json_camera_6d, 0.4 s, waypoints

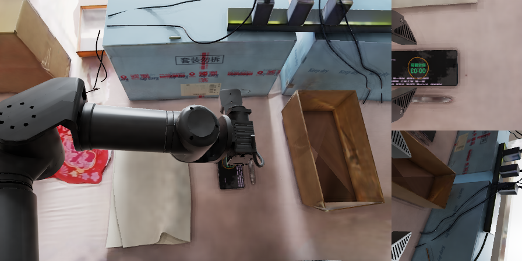R 480 51 501, -35 -48 81, 91 -39 16, 108. L 95 78 732, 0 36 93, 100 -4 2, 71. Camera 762, 0 -36 -93
{"right": {"position": [0.480, 0.051, 0.501], "rotation": [-0.240, -0.788, -0.567, 0.906, -0.391, 0.159], "gripper": 0.108}, "left": {"position": [0.095, 0.078, 0.732], "rotation": [-0.043, -0.931, 0.363, 0.999, -0.041, 0.015], "gripper": 0.071}}

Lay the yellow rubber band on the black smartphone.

{"right": {"position": [0.480, 0.051, 0.501], "rotation": [-0.241, -0.788, -0.567, 0.906, -0.391, 0.159], "gripper": 0.108}, "left": {"position": [0.075, 0.072, 0.694], "rotation": [-0.048, -0.932, 0.360, 0.999, -0.045, 0.019], "gripper": 0.090}}
